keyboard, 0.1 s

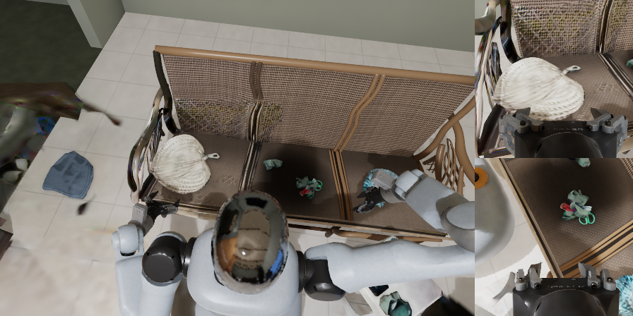R 503 1065 400, -20 97 15, 54 -1 84, 63. L -264 1132 457, 28 57 77, 94 -2 -33, 102. Camera 1285, 2 87 49, 100 -2 0

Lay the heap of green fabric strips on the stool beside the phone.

R> a17 f6 w19 k1 q3 l1 x1
